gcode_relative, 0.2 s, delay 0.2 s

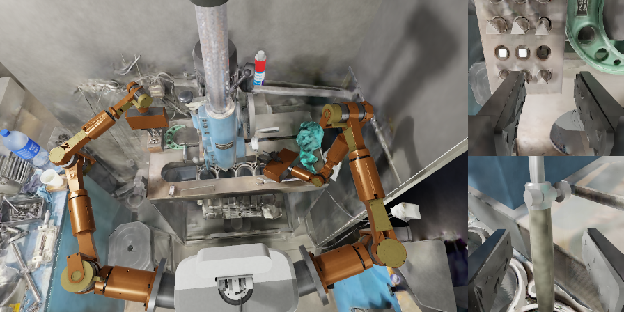R 495 -169 34, 66 67 -34, 68 -73 -10, 36. L 614 312 115, 0 0 -100, -1 -100 0, 24. Camera -84 -1 1084, 49 -3 -87, -8 -100 -1

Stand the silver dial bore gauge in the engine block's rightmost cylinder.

T1 G91 G1 X-15.0 Y-15.5 Z19.6 A0.0 B0.0 C0.0 S35.7
T2 G91 G1 X0.0 Y0.0 Z0.0 A0.0 B0.0 C0.0 S24.3
